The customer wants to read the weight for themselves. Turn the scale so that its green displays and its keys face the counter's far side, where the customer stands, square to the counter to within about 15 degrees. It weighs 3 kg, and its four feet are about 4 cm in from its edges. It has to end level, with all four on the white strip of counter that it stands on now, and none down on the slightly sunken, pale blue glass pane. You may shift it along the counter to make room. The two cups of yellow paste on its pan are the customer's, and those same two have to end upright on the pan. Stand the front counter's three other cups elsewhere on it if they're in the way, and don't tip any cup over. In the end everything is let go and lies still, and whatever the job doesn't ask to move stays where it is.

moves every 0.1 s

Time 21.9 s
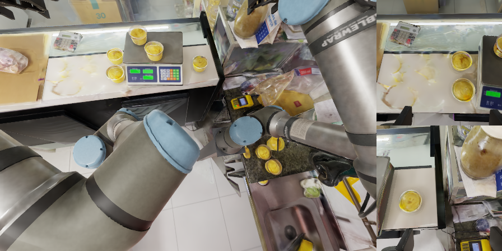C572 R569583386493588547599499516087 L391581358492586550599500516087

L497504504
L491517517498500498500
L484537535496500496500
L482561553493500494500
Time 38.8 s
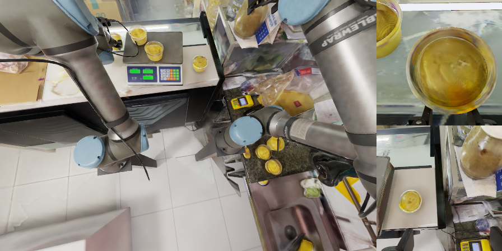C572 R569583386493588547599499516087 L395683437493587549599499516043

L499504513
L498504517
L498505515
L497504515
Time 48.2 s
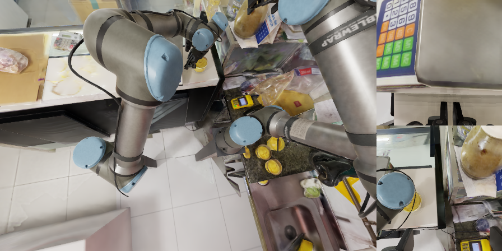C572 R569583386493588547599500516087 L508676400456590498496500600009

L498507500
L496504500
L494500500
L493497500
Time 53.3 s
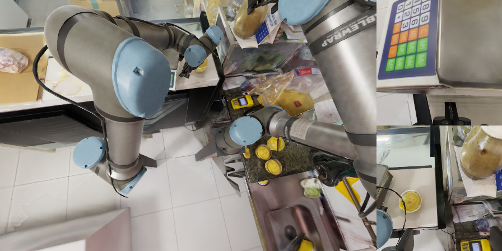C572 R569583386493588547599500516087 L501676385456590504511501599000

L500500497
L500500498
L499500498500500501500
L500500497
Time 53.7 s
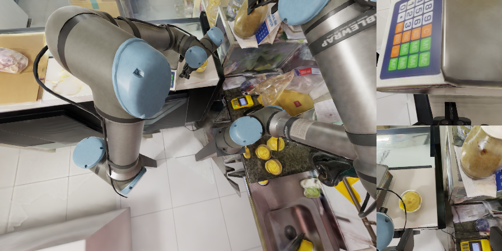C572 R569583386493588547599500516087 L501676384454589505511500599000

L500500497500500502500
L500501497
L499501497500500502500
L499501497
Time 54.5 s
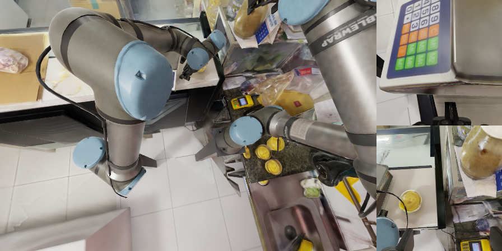C572 R569583386493588547599500516087 L501676382451587505511500599000

L500501497501500502500
L500501497
L499501497500500502500
L499501497
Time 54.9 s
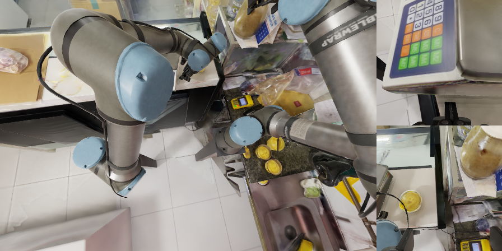C572 R569583386493588547599500516087 L501677381449586505511500599000

L500500497500500502500
L500500497
L500500497
L499501498500500501500
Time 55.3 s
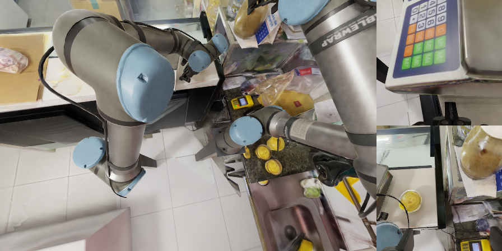C572 R569583386493588547599500516087 L501677380448585505511500599000

L500500498
L499500497500500502500
L500500497
L500501497500500502500
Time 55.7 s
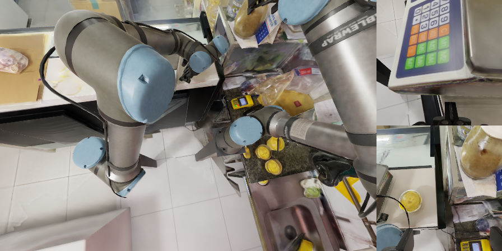C572 R569583386493588547599500516087 L501677379447584505511500599000

hold
L500500498501500502500
L500500498
L500500497
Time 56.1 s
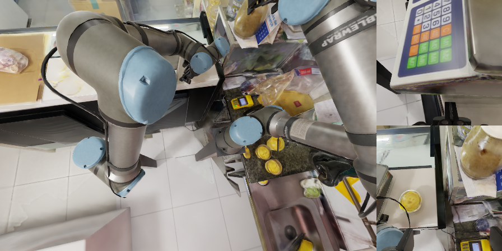C572 R569583386493588547599500516087 L501677378445583506511500599000

L499501497500500501500
L499501497500500502500
L499501497
L500501497
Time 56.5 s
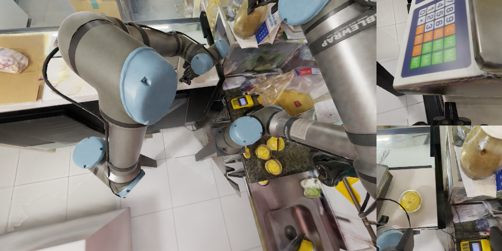C572 R569583386493588547599500516087 L501677377444582506511500599000

L500500497500500501500
L500500497
L499500497500500502500
L500501498
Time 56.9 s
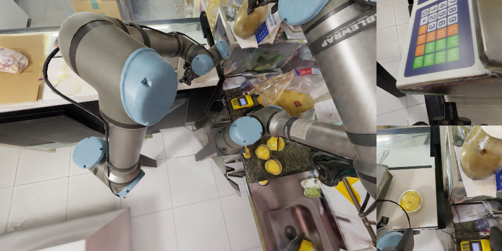C572 R569583386493588547599500516087 L501677376442582506511500599000

L500501497500500502500
L500500497
L499500497500500502500
L499500498
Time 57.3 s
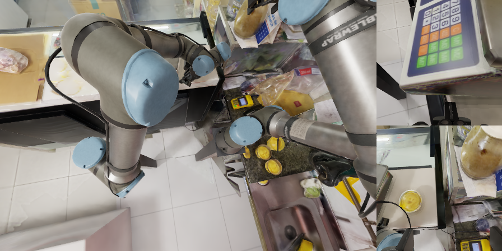C572 R569583386493588547599500516087 L500678375441580506511500599000

L500500498500500502500
L500501498
L500501497501500502500
L499501497
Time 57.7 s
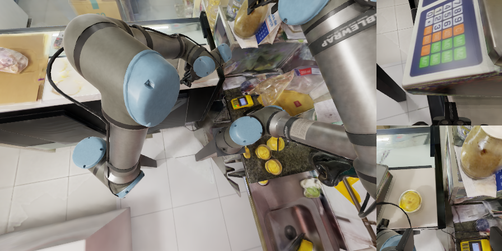C572 R569583386493588547599499516087 L500678374439579506511500599000

L500500497
L499501497500500501500
L500500497
L500500497500500502500
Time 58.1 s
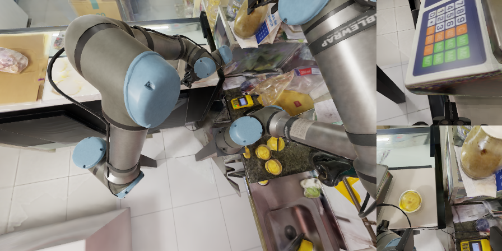C572 R569583386493588547599499516087 L500678373438578507511500599000

L500501497
L499501497500500502500
L499501497
L499501497500500502500
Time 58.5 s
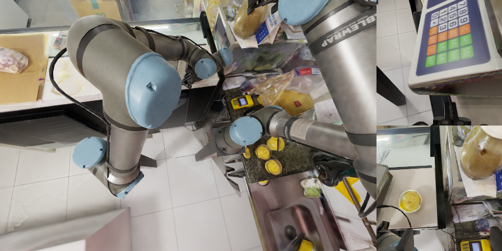C572 R569583386493588547599499516087 L500678372437577507511500599000

L500501497
hold
L500500498
L499501498500500501500
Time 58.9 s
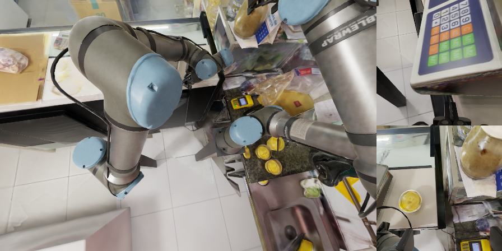C572 R569583386493588547599499516087 L500679372436577507511500599000

L498502498
L498501498500500502500
L498502498
L499502498
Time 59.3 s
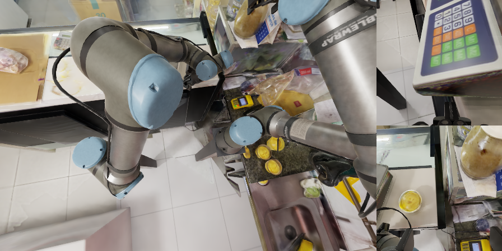C572 R569583386493588547599499516087 L500679371435575507510500599000

L499502499501500501500
L499502498
L498502498500500502500
L499502498
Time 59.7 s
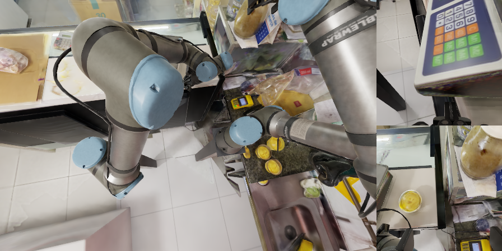C572 R569583386493588547599499516087 L499680370433574507510500599000

L499502498
L499502498501500501500
L498502498
L499502499500500502500
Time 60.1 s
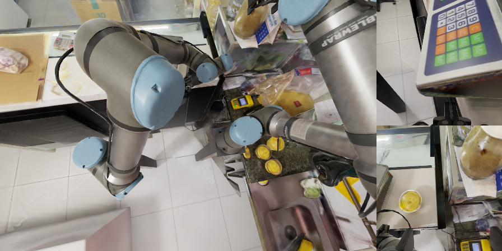C572 R569583386493588547599499516087 L499681370432573507510500599000

L499502498
L499502498
hold
L499500500
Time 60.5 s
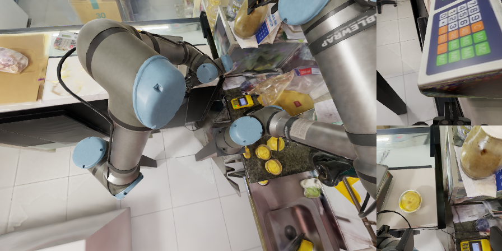C572 R569583386493588547599499516087 L498681369432573507510501599000

L499501501501500501500
L498501501
L498502500
L498502500
L498503500
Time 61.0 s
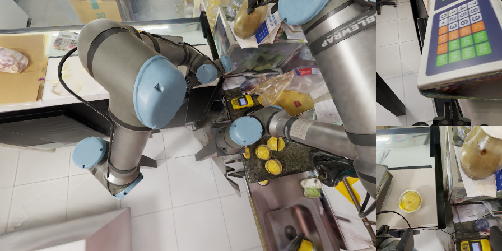C572 R569583386493588547599499516087 L498682369431572507510500599000

L498503500
L498503500
L498503500
L498502501
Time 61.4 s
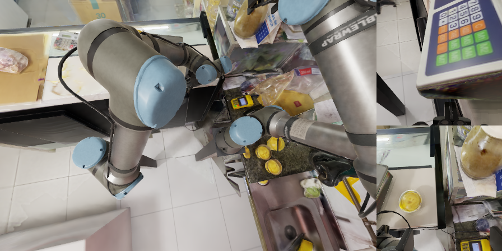C572 R569583386493588547599499516087 L498683369431572507510500599000

L498502500
L497502500
L497503500500500501500
L497503501
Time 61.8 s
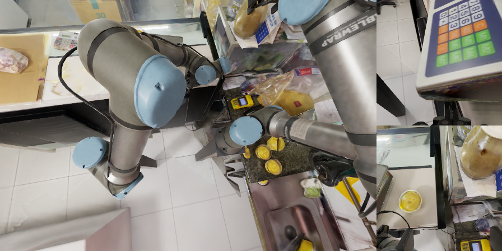C572 R569583386493588547599499516087 L497683369431572507510500599000

L498503501
L498503500
L498503500
L498503500
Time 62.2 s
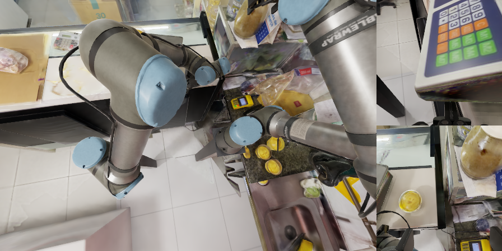C572 R569583386493588547599499516087 L496684369430572507510500599000

L498503500
L498502500
L498502500
L498502501500500501500
L498503501
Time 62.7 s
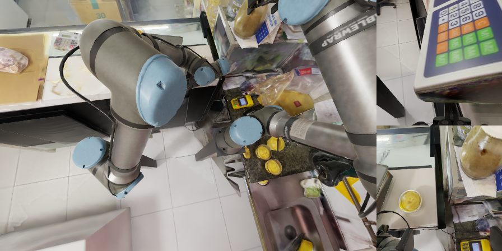C572 R569583386493588547599499516087 L496685369430571507510500599000

L498503500
L498503500
L498502500
L497501501
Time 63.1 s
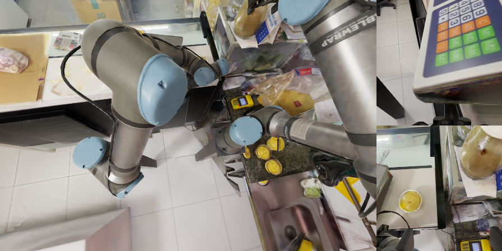C572 R569583386493588547599499516087 L495686370430571507510500599000

L497501500
L497500500
L498500500
L497499501
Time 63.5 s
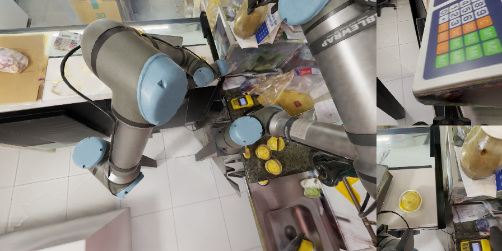C572 R569583386493588547599499516087 L494686369430571507510500599000

L497499501
L496498501
L500500500
hold
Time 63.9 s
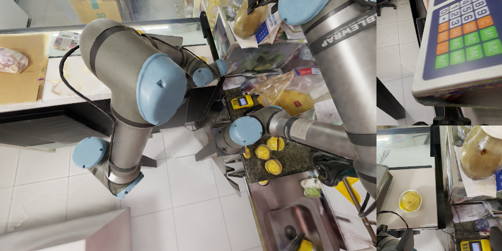C572 R569583386493588547599499516087 L494686369430571507510500599000

L502500500
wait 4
L498501500
L497502500
L497502500
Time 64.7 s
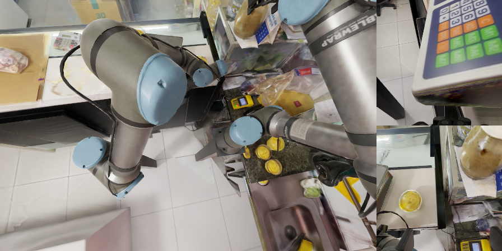C572 R569583386493588547599499516087 L494687369430571507510500599000

L498500501
L497499500
L497498499500501500500
L495498496500502500500
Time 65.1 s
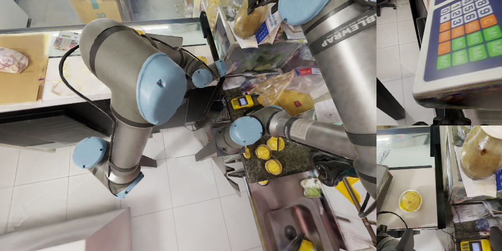C572 R569583386493588547599499516087 L493687369430571507511500599000

L494497495500503500500
L492497493500504500500
L490497492500504500500
L489497491500505500500
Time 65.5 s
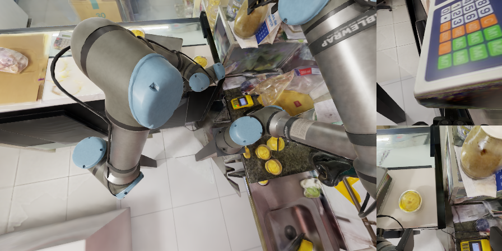C572 R569583386493588547599499516087 L490687365430571510515501599000

L488497490501505500500
L490496493501504500500
L490496493501504500500
L491496495501504500500
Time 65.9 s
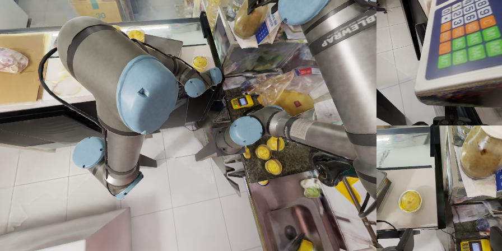C572 R569583386493588547599499516087 L486687362431571513520501598000

L489497494501504500500
L492497496501503500500
L493497496500503500500
L493496497501503500500
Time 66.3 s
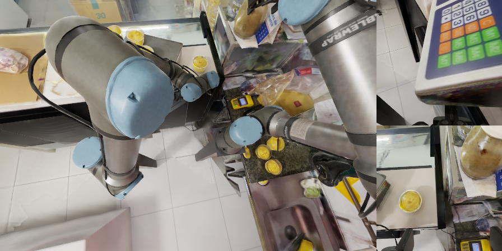C572 R569583386493588547599499516087 L483687360431571516524501597000

L493496497501503500500
L493497497
L494497498501502500500
L495497498501502500500
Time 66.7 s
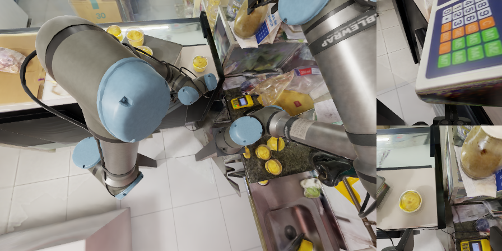C572 R569583386493588547599499516087 L480687358432571519527501596000

L496497499
L496497500500502499500
L496497500
L496497500500502500500
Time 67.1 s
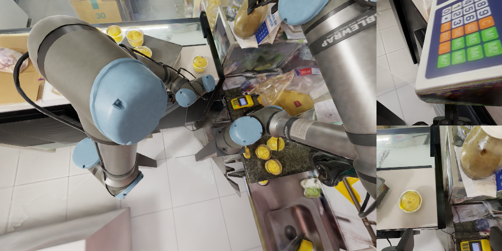C572 R569583386493588547599499516087 L479687357433571519529501596000

L497497500
L496497500
L497497500501501500500
L497497500
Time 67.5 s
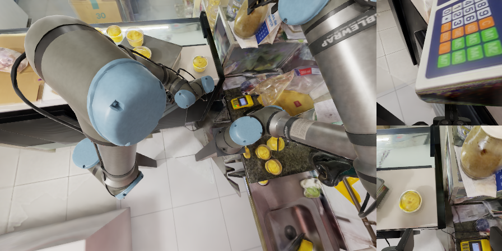C572 R569583386493588547599499516087 L478687356432571520530501595000

L497497500
L498497501501501500500
L498497501
L498497501
